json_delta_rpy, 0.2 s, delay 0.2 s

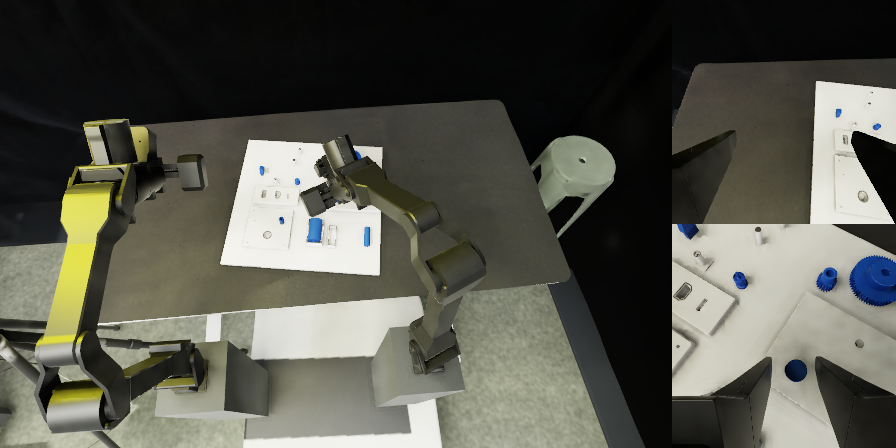R 397 -81 66, 50 21 -84, 40 -92 0, 32. L 352 246 265, 75 -1 -66, -2 -100 -1, 86. Camera -115 -49 865, 47 -3 -88, -8 -100 0

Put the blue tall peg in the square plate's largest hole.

{"right": {"position": {"x": 0.0, "y": -0.7, "z": -3.2}}}
